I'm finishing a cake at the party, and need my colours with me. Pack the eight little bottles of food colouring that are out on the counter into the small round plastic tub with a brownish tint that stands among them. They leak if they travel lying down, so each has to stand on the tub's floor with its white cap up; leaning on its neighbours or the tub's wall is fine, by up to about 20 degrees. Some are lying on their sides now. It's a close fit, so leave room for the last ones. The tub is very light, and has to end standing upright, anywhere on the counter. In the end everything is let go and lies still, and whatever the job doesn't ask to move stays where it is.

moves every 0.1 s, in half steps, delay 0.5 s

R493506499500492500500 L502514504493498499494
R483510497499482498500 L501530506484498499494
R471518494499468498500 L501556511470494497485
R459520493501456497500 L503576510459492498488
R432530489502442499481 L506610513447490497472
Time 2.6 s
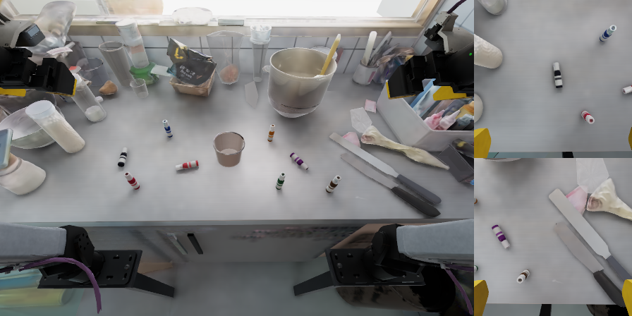C552 R592560339497589546600503501093 L399559338499589546600500502093

R407532483504430500481 L506638513443488497478
R381538475506422499474 L503658512440488496475
R370542474509420500484 L502662517444488499486
R363548474507420501477 L501656524452488501493
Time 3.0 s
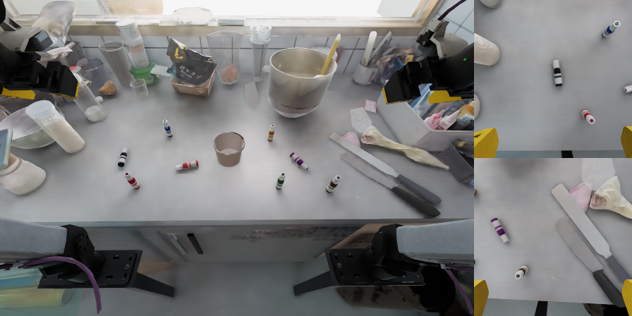C552 R591563339495590543600502509093 L399564341500592540600499503080

R361554474508422503485 L502652526456490501500
R362562476506424504488 L501640520461490501500
R364568477507426505500 L501630511462490500500
R375574481507428505500 L501596502470492501500
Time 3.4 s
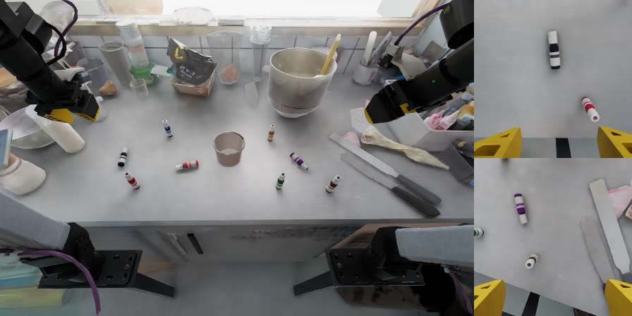C552 R577572335483592535591501542064 L400586344503599510600497507045

R382584486505428506500 L502570495474494502500
R403588494503432505500 L502534490484498503500
R419584497504436507500 L502512490490498503500
R441562502504450509500 L502500490493500504500
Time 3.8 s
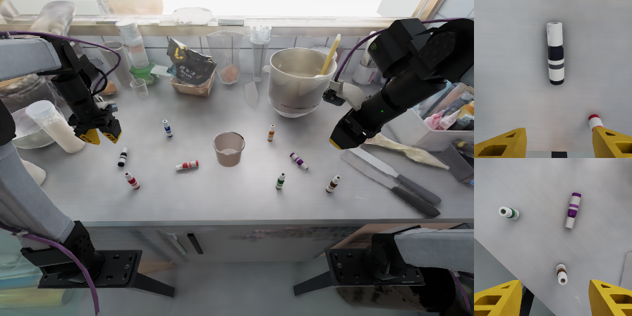C552 R555584329473594522565501576043 L400612349504599487599498512042

R455544500504458509500 L502498486492500502500
R470520501504472509500 L502498486490500503500
R479506497503482510500 L501498484490500503500
R484500494500490509500 L501498484490500503500
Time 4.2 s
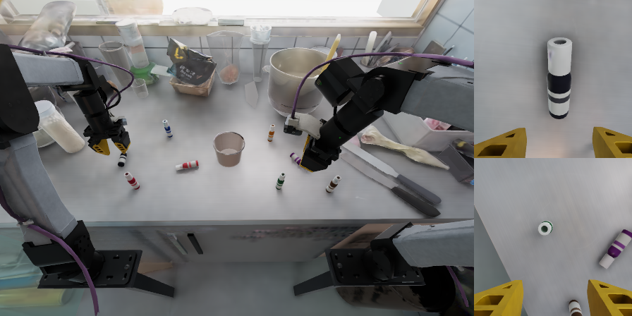C552 R540599325468594510534502594042 L400623350505597477599498515042

R487500491497492508500 L502498486491500500500
R488500490496494506500 L502498486491500500500
R489500487495494507500 L501498488493500499500
R490502489495496504500 L500496496
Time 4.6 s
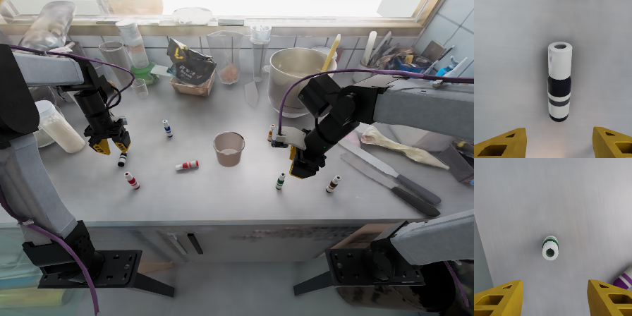C552 R535607326466594506517500598042 L400623350504597478599499516042

R494502492 L500496500
R496500495
hold
hold
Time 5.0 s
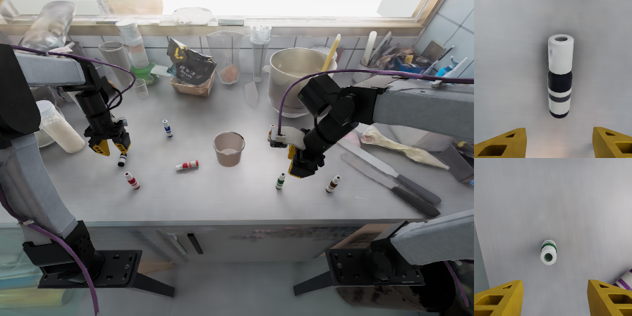C552 R534607326465593506515499599042 L400624349504597475599500516042

hold
hold
R496522502 L501522506
R491544504 L500542513
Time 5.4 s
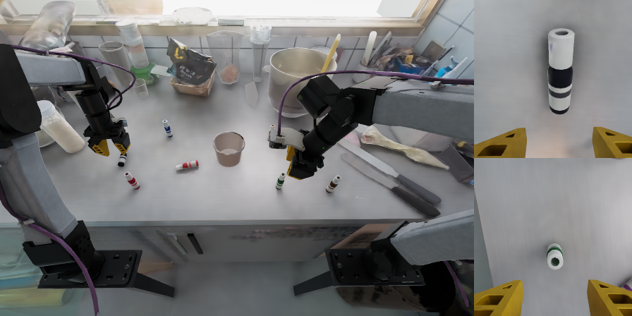C552 R533607325463593504513501599042 L400623348504596474599500516042

R489556505 L502556517
R486554509 L500560522
R487534515505504502500 L502548521506500499500
R490520516505504502500 L502536517509500500500
R494508514505506502500 L501526511506500499500
R496504511503506501500 L504520507
